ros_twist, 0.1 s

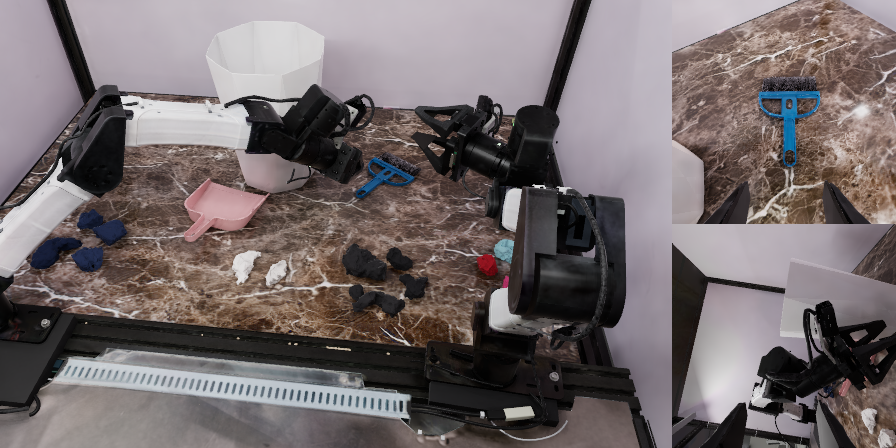R 274 -266 269, 53 85 6, 14 -1 -99, 49. L 376 -140 108, 64 -42 -64, -56 -83 -2, 50. Camera -486 -221 767, 72 9 -69, 12 -99 0

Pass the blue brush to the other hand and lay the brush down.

right_twist: {linear: {x: 0.000, y: 0.000, z: 0.000}, angular: {x: 0.00, y: 0.00, z: 0.00}}
right_gripper: {position: 0.050}
left_twist: {linear: {x: 0.001, y: 0.001, z: -0.006}, angular: {x: 0.00, y: 0.00, z: 0.00}}
left_gripper: {position: 0.050}
